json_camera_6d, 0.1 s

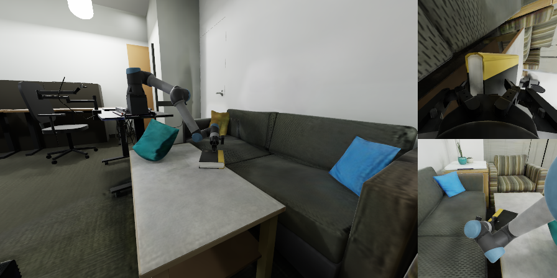R 40 120 1167, -4 79 -61, -3 -61 -79, 85. Camera 422, 0 -97 -24
{"arm": {"position": [0.040, 0.120, 1.167], "rotation": [0.999, 0.013, -0.048, -0.030, -0.612, -0.790], "gripper": 0.085}}

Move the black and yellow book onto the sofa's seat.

{"arm": {"position": [0.040, 0.120, 1.164], "rotation": [0.999, 0.013, -0.052, -0.033, -0.612, -0.790], "gripper": 0.081}}
